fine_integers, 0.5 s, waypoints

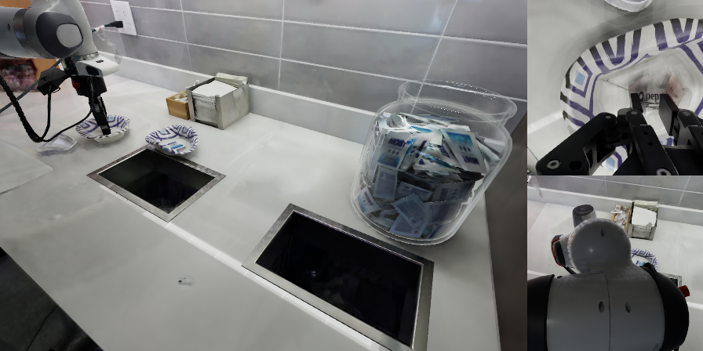R 545 224 23, -2 1 -100, 43 90 0, 24. Camera 233 -568 395, 66 45 -60, 57 -82 2
54528,22412,2269,-6833,-30487,-68,2366

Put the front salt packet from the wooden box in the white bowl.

54485,22180,3829,-6861,-30575,-38,2375
